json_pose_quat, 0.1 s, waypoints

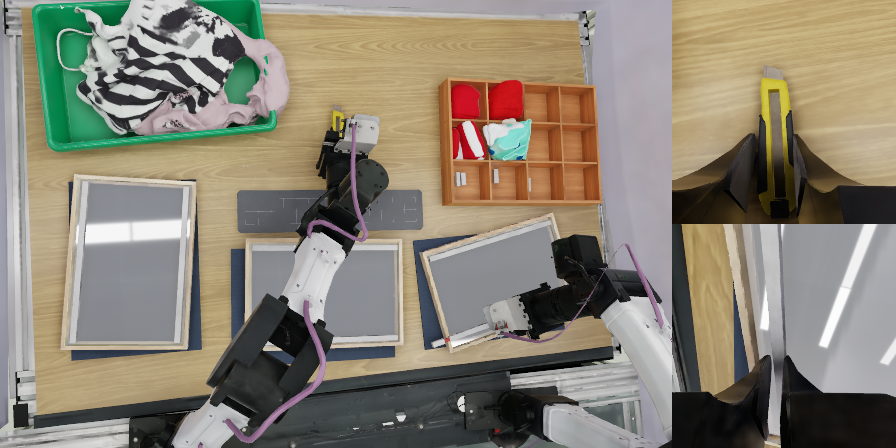R 182 -316 27, -29 23 -93, 94 25 -23, 10. L 520 37 19, 90 -8 -42, -8 -100 0, 28. Camera 304 199 864, 7 -18 -98, -2 -98 18
{"right": {"position": [0.182, -0.316, 0.027], "rotation": [0.188, -0.611, -0.769, 0.001], "gripper": 0.010}, "left": {"position": [0.520, 0.037, 0.019], "rotation": [0.023, 0.843, -0.036, 0.537], "gripper": 0.028}}

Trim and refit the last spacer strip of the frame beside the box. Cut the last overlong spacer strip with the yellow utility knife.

{"right": {"position": [0.183, -0.311, 0.052], "rotation": [0.191, -0.615, -0.765, 0.004], "gripper": 0.000}, "left": {"position": [0.520, 0.037, 0.049], "rotation": [0.022, 0.843, -0.032, 0.537], "gripper": 0.000}}
